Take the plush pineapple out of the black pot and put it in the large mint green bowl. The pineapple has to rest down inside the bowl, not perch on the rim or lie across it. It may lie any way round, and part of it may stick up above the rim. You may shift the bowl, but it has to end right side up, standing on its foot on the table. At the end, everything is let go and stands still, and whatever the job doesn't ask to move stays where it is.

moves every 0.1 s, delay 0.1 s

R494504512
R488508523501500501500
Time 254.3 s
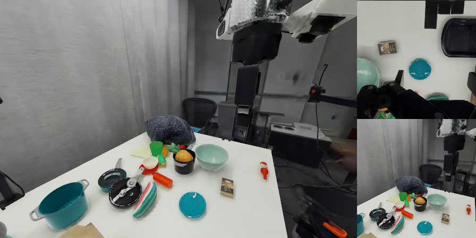C520 R534526313505600498447501416088e639439265

R481512536
R476514545501500502500
R475514548
R474515550502500502500
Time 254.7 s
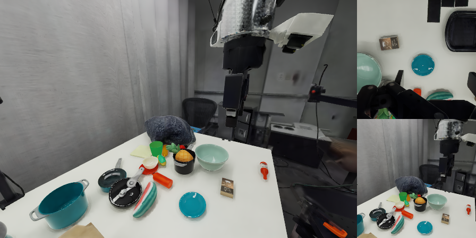C520 R531530320503600498445500416088e635439268

R473514550
R473514549
R472514550502499501500
R472514551502500502500
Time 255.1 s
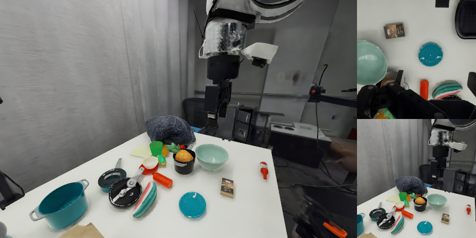C520 R525535333502600499444500417088e626440275

R472515551
R473516550502499502500
R472517550502499502500
R472517549502499502500
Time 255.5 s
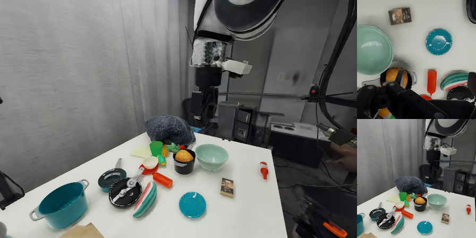C520 R518540345500600500443500418088e617443282

R473518549502499502500
R473519549502499502500
R473519549502499502500
R472520549502500502500
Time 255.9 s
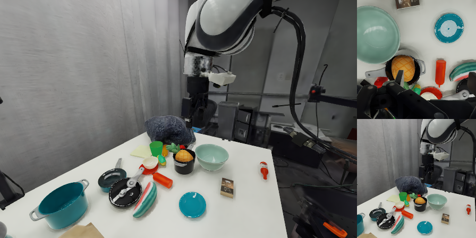C520 R512546357498600501443500418088e609447289

R472521549502500502500
R472522548502499503500
R472523547502499503500
R473524547502499503500
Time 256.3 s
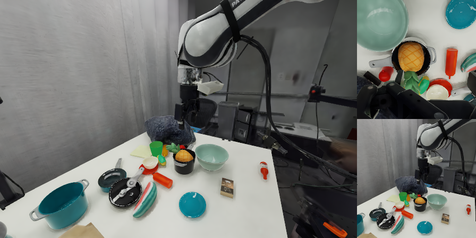C520 R506553368497600503442501419088e601453296

R473524546501500503500
R472525546501500503500
R472526545501500504500
R473525542501499504500
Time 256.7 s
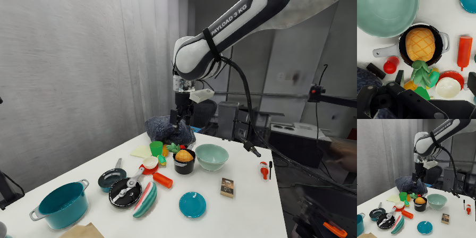C520 R501561380496600504441501419088e594461303

R477519533501499503500
R480516529501499503500
R481512525500499503500
R483510523500499503500
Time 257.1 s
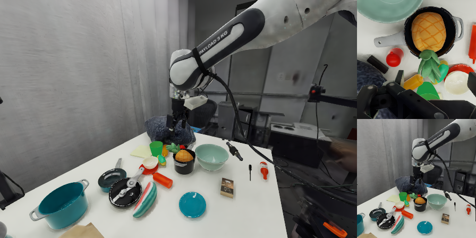C520 R497568388495600505441501419088e588469309

R485509522500499503500
R488508519500499503500
R489506516
R490505514
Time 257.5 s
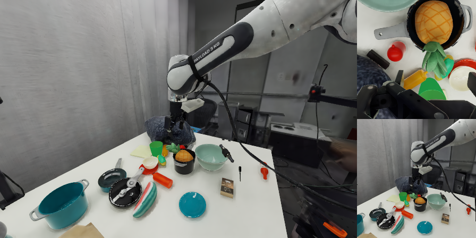C520 R494571392494600506441501419088e586474312

R490504513
R491503513
R492503512
R493501510
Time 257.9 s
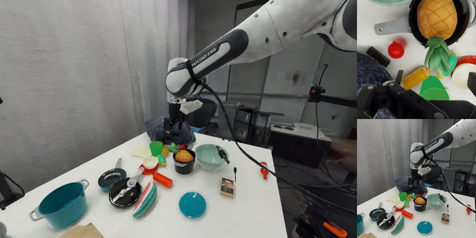C520 R493573395494600506441501420088e585477313

R495500507
R496498505
R496497504
R497497504
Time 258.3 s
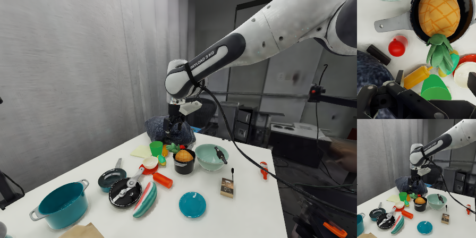C520 R492574396493600506441501420088e584479314

R497497504
R498498503
R499499502
hold
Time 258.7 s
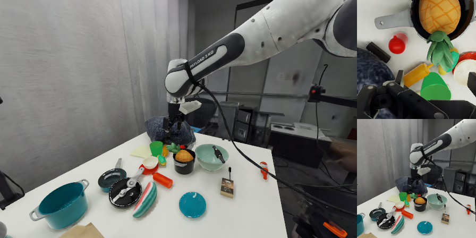C520 R491574397492600506441500419088e584479315

hold
hold
hold
hold
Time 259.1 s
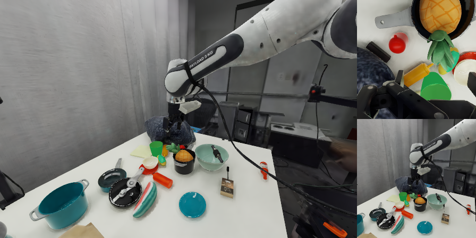C520 R491574397492600505442500419088e584480315

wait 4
R498513494
R496526488500499500500
R494536484501498500500
R494533487
